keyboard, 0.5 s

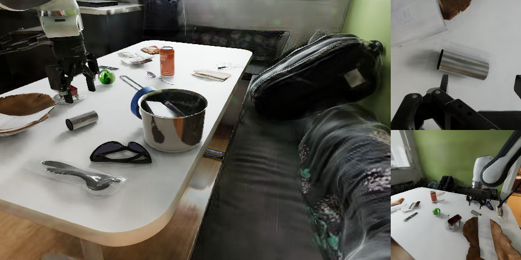R -302 274 631, 3 100 2, 37 -3 93, 82. Camera 356, 2 50 86, 100 -4 0

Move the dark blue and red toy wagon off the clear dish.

> a34 r1 w41 e5 j1 z4
